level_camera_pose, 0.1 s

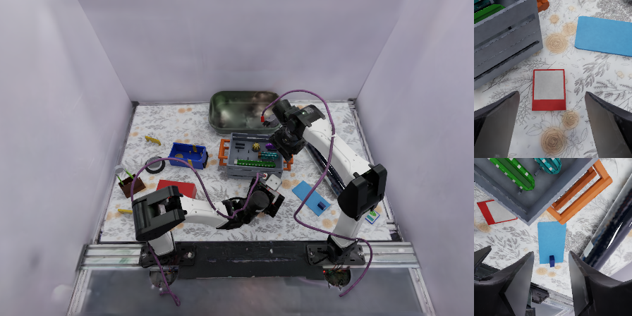R 183 781 508, -6 96 27, 75 -14 65, 42. L 114 892 399, 59 40 70, 76 0 -65, 77. Camera 975, -1 84 54, 100 1 0
R546695377494596527575486565042 L528723350559540570576500435077

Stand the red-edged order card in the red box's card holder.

R547696385498593537590486541039 L526725350557542570577501436078
